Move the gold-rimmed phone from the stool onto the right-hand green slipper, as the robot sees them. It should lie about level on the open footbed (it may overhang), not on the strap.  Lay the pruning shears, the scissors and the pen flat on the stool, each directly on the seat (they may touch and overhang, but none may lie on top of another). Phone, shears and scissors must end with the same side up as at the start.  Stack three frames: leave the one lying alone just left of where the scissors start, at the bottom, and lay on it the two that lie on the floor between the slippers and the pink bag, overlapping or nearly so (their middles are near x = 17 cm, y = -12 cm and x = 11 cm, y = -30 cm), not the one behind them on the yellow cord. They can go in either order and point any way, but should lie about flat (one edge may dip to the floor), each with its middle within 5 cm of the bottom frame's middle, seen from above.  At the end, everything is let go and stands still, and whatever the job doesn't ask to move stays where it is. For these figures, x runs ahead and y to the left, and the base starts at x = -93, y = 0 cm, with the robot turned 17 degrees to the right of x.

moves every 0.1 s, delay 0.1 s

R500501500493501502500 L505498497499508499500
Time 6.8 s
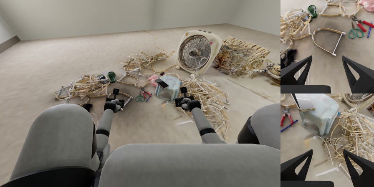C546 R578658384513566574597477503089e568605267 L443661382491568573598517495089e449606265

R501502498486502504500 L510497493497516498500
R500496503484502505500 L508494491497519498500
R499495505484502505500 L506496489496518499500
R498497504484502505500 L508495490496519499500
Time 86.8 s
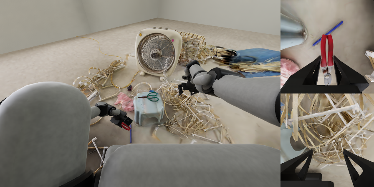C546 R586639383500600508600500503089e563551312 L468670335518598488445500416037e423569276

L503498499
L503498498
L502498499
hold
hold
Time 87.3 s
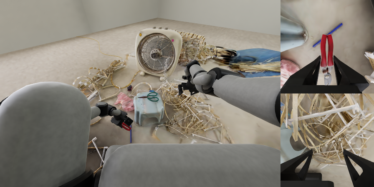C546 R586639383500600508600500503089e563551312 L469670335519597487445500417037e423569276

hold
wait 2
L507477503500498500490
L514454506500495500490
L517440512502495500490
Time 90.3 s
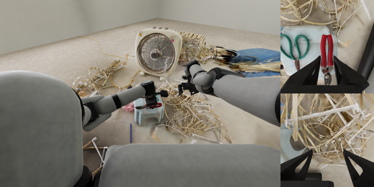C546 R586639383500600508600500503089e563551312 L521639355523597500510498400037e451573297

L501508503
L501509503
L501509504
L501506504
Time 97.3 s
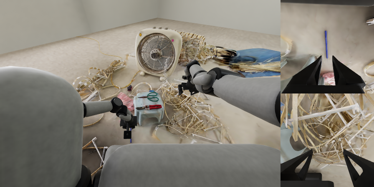C546 R586639383500600508600500503089e563551312 L481665327499600497400499498030e429560286

L504537497500496499500
L506532499500497499500
L504528502
L504520503
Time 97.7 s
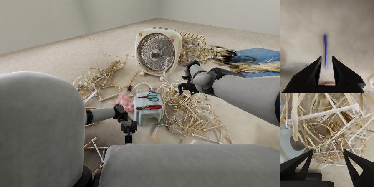C546 R586639383500600508600500503089e563551312 L481678325499600496400499494030e433568286

L503514501
L503506503
L501501503
L501500503501500499469
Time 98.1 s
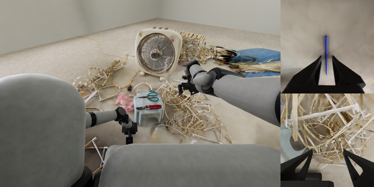C546 R586639383500600508600500503089e563551312 L482683325499600496400499494030e436571287

L501500503501500500469
L500500502500499500484
L501500502500499500493
L500500502501499500493
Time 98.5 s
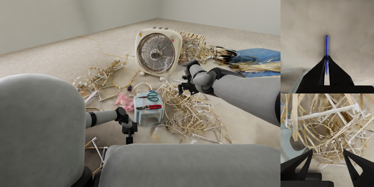C546 R586639383500600508600500503089e563551312 L482683326500600496400500494007e436571287

L500500501500500500493
L500488500
L500475501
L500466503
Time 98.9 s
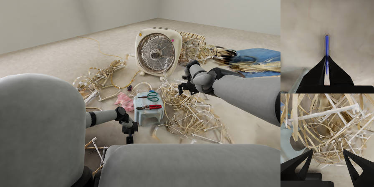C546 R586639383500600508600500503089e563551312 L483680326500600496400500494007e435570287

L496468502
L495482500
L496494500
L498500498
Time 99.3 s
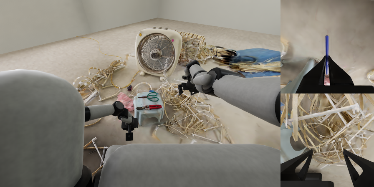C546 R586639383500600508600500503089e563551312 L483670327500600496400500494007e431564286

hold
hold
hold
hold
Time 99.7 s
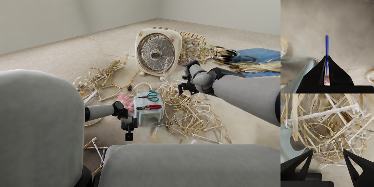C546 R586639383500600508600500503089e563551312 L483670326500600496400500494007e430563286

hold
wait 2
L506478507500492500493
L511456513500485500493
L513444520502483500493
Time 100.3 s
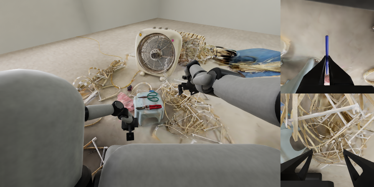C546 R586639383500600508600500503089e563551312 L484665326500600495401500486007e429561286

L509444523502482501493
L509445520501483501493
L511445520501483500493
L512456520501482500493
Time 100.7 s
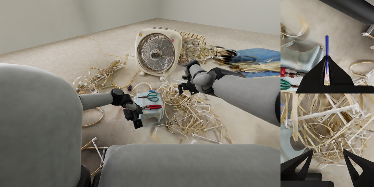C546 R586639383500600508600500503089e563551312 L490643333501600495408499462007e426552286

L512468521501481500493
L514481519501481500493
L519487519501482500493
L522491519501482499493
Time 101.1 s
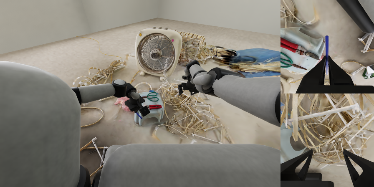C546 R586639383500600508600500503089e563551312 L493632340500600496422498437007e426549288

L521495519501482499493
L518498519501481499493
L517501518500481499493
L517501519500481499493
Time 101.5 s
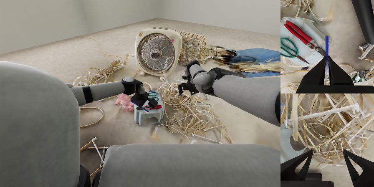C546 R586639383500600508600500503089e563551312 L500629347502600498442500418007e432553292

L519501519500481499493
L519501519500481499493
L519501519500481499493
L518500520501481500493e528505515
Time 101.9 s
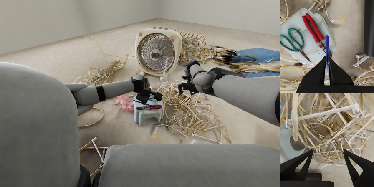C546 R586639383500600508600500503089e563551312 L506630354503600498467499405007e441558297

L518500520501481500493e530503515
L519498521501481500493
L521498520501481499493
L518508518501484499493
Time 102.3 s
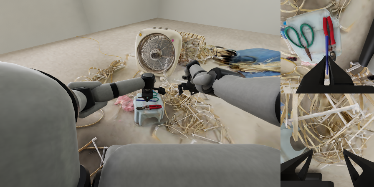C546 R586639383500600508600500503089e563551312 L512630361502600498496499400007e452560302

L514518514502489499493
L507519506501493500493
L503516503500497500493
L502512505
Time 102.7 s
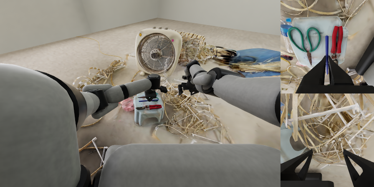C546 R586639383500600508600500503089e563551312 L516636365503600499510499400007e460565304

L501513504
L501513502
L501510503
L501506504
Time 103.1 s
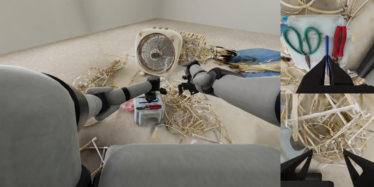C546 R586639383500600508600500503089e563551312 L516640365503600499510499401007e461567303

L501506504
L501507504
L500509504
L500506504
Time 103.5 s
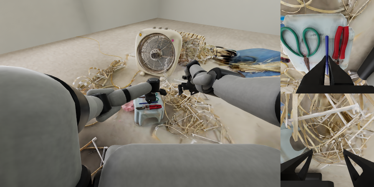C546 R586639383500600508600500503089e563551312 L516643365503600499510499401007e462568303

L500502504
L501500504
L501500504
L501500504
L501500504
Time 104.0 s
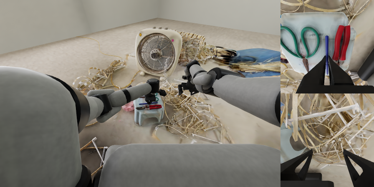C546 R586639383500600508600500503089e563551312 L516644365503600499510499401007e463569303

L501501502
hold
hold
hold
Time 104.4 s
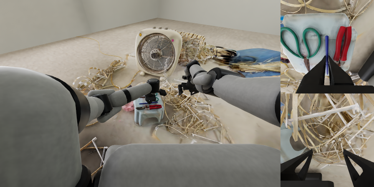C546 R586639383500600508600500503089e563551312 L516644366503600500510500401007e463569303

hold
L500500500500500500514
L500500500500500500513
L500500500500500500511
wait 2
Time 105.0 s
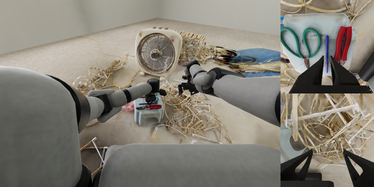C546 R586639383500600508600500503089e563551312 L516644366503600500510500401019e463569303

hold
L498484500
L497467500
L483468500501494500507
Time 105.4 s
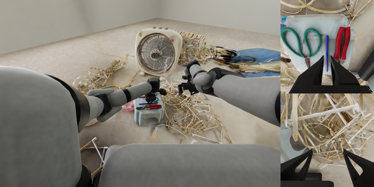C546 R586639383500600508600500503089e563551312 L517640366504600500510500401019e462568303

L469483498501488500507
L469498495499489500500
L468503495498489500509
L468503495499488499508
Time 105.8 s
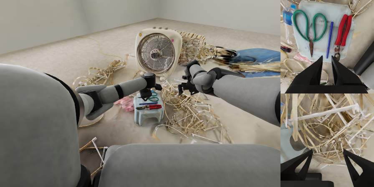C546 R586639383500600508600500503089e563551312 L507633366503600502523501403027e454565302

L466503494500488499505
L461508494500487500507
L462510493499486499507
L464510493499487499500
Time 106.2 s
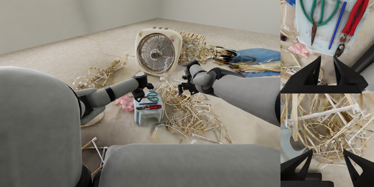C546 R586639383500600508600500503089e563551312 L494634365505600503539501408037e447567298

L465512493499487500500
L465514493500487500500
L466516493500487499500
L478512493499492499500
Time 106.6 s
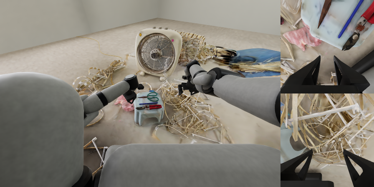C546 R586639383500600508600500503089e563551312 L480638364505600505556501417038e441571293

L478513493499492500500
L474513495500490499500
L467516494500488499500
L477513492499492500500
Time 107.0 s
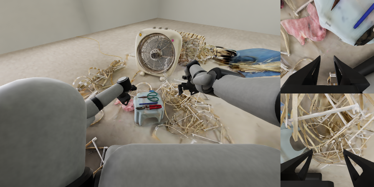C546 R586639383500600508600500503089e563551312 L470642364505600507567501425038e438576288

L479513492499492500500
L474513496500490499500
L468516495500487499500e495509489
L480513493499492499500e495504493
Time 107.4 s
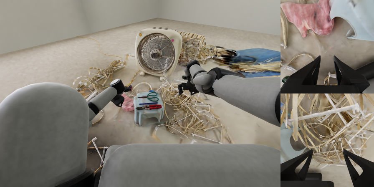C546 R586639383500600508600500503089e563551312 L459646363505600508576501435038e436580284

L477514492499492500500
L470514495500489500500
L465518493499487500500
L480515493498492499500
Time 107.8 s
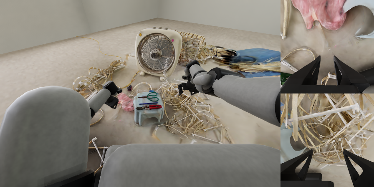C546 R586639383500600508600500503089e563551312 L448651361504600509585502447038e435583281

L482514495499493499500
L477514497501490498500
L470517495500488499500
L481515493499492499500
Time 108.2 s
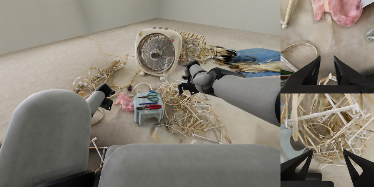C546 R586639383500600508600500503089e563551312 L437655361503599510592501460038e436586279

L489511496500495499500
L488509498500494499500
L485509497500494499500
L489509497500495499500
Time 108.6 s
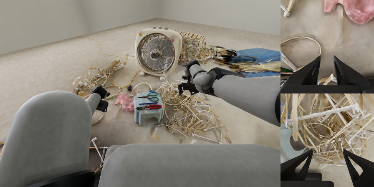C546 R586639383500600508600500503089e563551312 L429659359502599510595501469038e437588278

L493507498500496499500
L495506498
L495505499500498499500
L494505498499497499500
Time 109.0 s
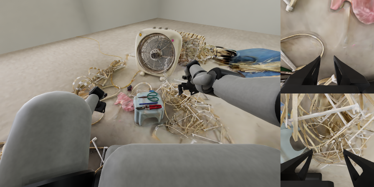C546 R586639383500600508600500503089e563551312 L425661359502599511596501473038e438588278

L495505498499497499500
L496504500500498499500
L498501502
hold
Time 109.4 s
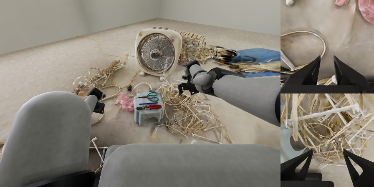C546 R586639383500600508600500503089e563551312 L423663358502599510597500477038e439589278

hold
hold
hold
hold
hold
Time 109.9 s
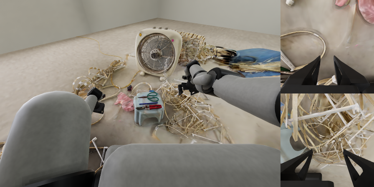C546 R586639383500600508600500503089e563551312 L423663358503599510597500477038e439589279

hold
L499515503500498500500
L498530506500497500500
L501536506500497500500
L504532504
L503527504
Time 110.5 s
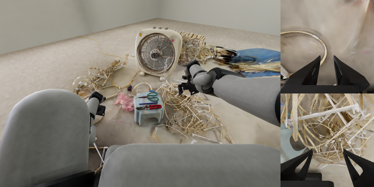C546 R586639383500600508600500503089e563551312 L422674359502599510598500480038e445589284

L502519503
L502513502
L501504503
L499500502
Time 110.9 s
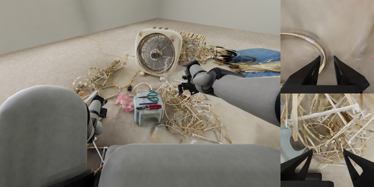C546 R586639383500600508600500503089e563551312 L423682360503599511598499480038e450586290

L499500501500500500461
L499499501500500500461
L499499500500500501476
L500501499499500500495
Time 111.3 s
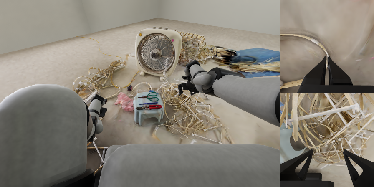C546 R586639383500600508600500503089e563551312 L422681361502599512598500481004e451586291

L499503497
L500502497
L512500499501499498496
L524499499501499497496
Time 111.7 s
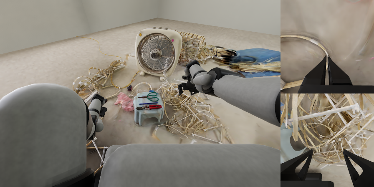C546 R586639383500600508600500503089e563551312 L423681362502599512598500481004e451586291

L531491500
L530481502499501499496
L525468505500501501496
L519459506500501502497
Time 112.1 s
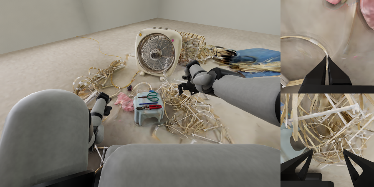C546 R586639383500600508600500503089e563551312 L434675361504599511598499481003e451591284

L506474504
L497490504
L496499502
L497499502
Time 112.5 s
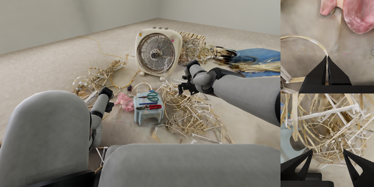C546 R586639383500600508600500503089e563551312 L438667362502599511598500481002e449592283

L498499502
L498499503
L498499502
L499499502
L500499502
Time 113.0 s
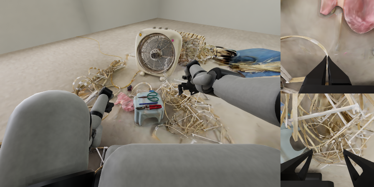C546 R586639383500600508600500503089e563551312 L438667362502599510598500481002e449592283

L500499502
hold
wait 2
L489493501500492501498
L479485502500484502498
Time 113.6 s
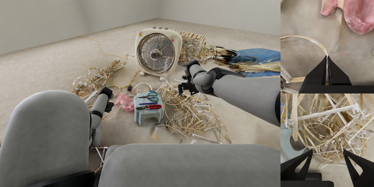C546 R586639383500600508600500503089e563551312 L437666362502599511598500482002e449591283

L473480504500480503498
L478481505501481502498
L479482504500481502498
L477482503500481502498
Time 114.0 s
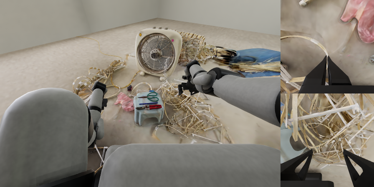C546 R586639383500600508600500503089e563551312 L426659363496599511600503509002e452589288

L479480503500482502498
L479480502500482503498
L483482497499482504498
L487483493498482504498
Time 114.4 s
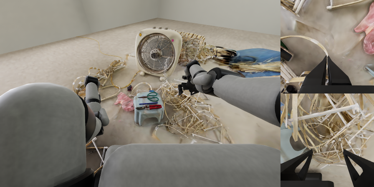C546 R586639383500600508600500503089e563551312 L415651364489599510593506536002e457584295

L492484489498482503498
L492483486498482503498
L494483481499482502498
L494481479500482501498
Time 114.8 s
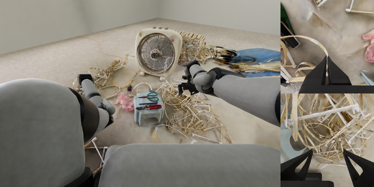C546 R586639383500600508600500503089e563551312 L409645357483599503580512559002e464580300

L499490473500482500498
L504499470501483499498
L504503478500489499498
L504509473498489500498
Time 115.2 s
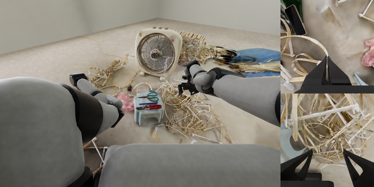C546 R586639383500600508600500503089e563551312 L407641347483598501564511576002e473578302

L504511468499487500498e522493503
L504511470500488500498e521490504
L506509474500488500498
L504507473500487501498
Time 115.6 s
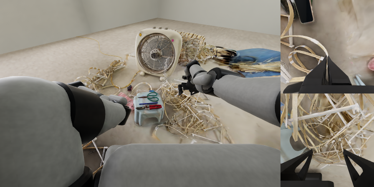C546 R586639383500600508600500503089e563551312 L408646334484599495549512586002e479576302

L503507473500488500498
L503509470500487500498
L503511467500486500498e509491502
L503510469499488500498e506490503
